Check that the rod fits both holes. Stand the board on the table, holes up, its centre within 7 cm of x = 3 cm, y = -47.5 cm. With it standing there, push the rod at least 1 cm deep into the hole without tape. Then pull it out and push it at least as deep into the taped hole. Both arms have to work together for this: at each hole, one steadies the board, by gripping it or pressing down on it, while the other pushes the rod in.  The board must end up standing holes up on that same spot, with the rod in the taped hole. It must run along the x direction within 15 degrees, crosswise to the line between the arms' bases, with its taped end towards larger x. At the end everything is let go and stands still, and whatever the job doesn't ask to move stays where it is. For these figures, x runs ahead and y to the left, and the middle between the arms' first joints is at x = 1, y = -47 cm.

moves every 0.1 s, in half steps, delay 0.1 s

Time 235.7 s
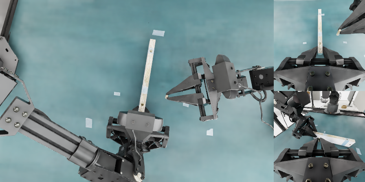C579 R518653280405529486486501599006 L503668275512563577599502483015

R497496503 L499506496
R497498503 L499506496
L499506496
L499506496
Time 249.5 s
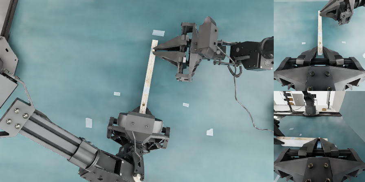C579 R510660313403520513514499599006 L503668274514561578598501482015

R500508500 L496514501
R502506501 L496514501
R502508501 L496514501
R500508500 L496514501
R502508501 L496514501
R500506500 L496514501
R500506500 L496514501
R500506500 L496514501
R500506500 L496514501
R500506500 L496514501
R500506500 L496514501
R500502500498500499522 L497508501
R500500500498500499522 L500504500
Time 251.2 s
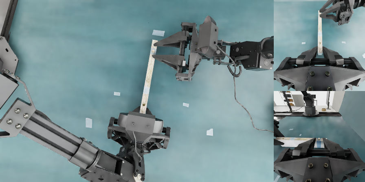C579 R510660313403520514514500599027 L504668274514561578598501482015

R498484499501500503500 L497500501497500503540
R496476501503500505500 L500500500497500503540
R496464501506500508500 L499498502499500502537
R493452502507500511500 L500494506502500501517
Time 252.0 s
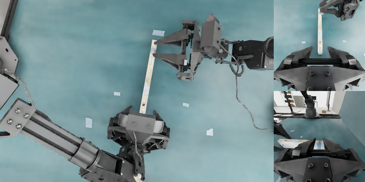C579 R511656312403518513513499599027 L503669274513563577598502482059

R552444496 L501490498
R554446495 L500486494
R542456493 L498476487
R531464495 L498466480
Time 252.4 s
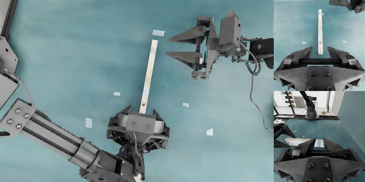C579 R519649311402518513513498599027 L503668274512562578598503482059

R518474497 L499454470
R509482499 L499446464
R504484501 L499434464495500496500
R503486503 L498428468
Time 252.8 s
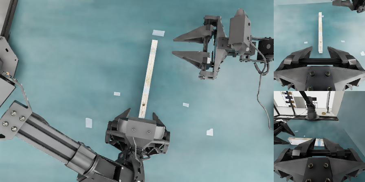C579 R522647311402518513513498599027 L502663271512561578598504482059

R501486503 L500434475495500496500
R502486501 L501442479496500494500
R502490501 L501462485
R502492501 L500476487
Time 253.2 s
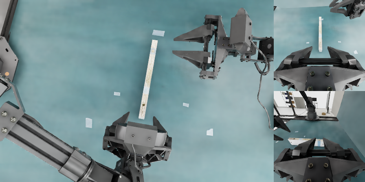C579 R522646311402517513513498599027 L502655268511561578598504483059

R501494503 L501482490
R500498500 L503482491
L503482491
L503484491
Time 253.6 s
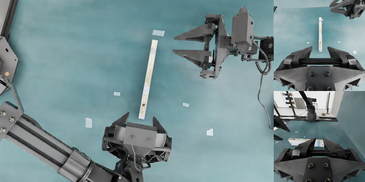C579 R522645311402516513513498599027 L502654268512562578598503483059

L500488494
L501492496
hold
hold
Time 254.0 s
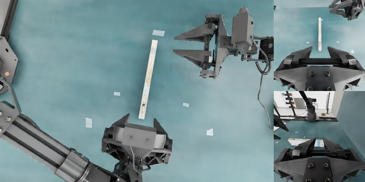C579 R522645311402516513513498599027 L502653267513562577598502482059

hold
hold
hold
hold
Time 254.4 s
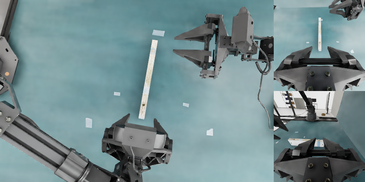C579 R522645311402516514513498599027 L502652267513562577598501482059

hold
hold
hold
hold
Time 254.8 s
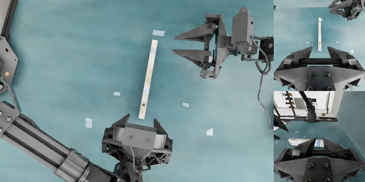C579 R522645311402516514513498599027 L502652267513562577598501482059

hold
hold
hold
hold
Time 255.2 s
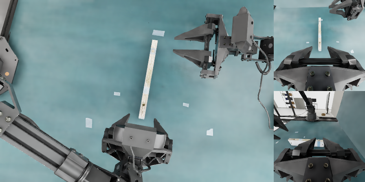C579 R522645311402516514513498599027 L502652267513562577598501482059

done
